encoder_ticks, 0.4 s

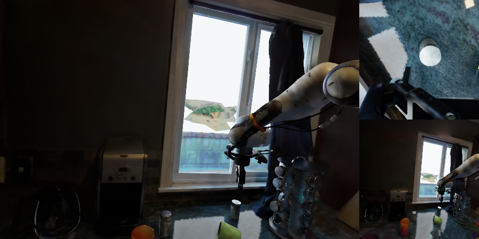R joints -5 21 -7 -110 2 131 -59, 605 -129 175, -2 -1 -100, -71 70 0, 89. Camera 47 586 563, 85 -52 -10, -51 -85 8
1987,2285,1971,797,2068,3533,1378,89

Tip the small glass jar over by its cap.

1974,2312,1981,801,2080,3563,1332,89
